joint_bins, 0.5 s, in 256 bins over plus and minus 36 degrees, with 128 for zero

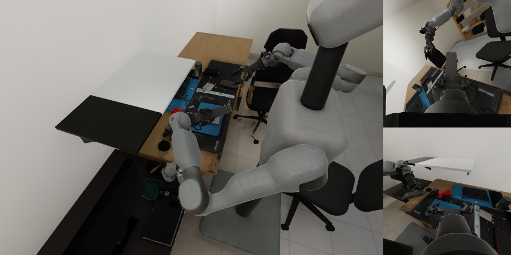R joints 42 -54 -66 124 55 -32 -51, 304 -446 288, 75 32 -57, 40 -92 1, 89. L joints -1 -66 45 -87 -18 -21 59, 359 -180 208, -39 -81 -44, -56 59 -59, 50. Camera 229 561 963, 22 -61 -76, -94 -33 0

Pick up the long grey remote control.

128 128 128 128 128 128 128 255 177 126 78 143 92 99 99 18
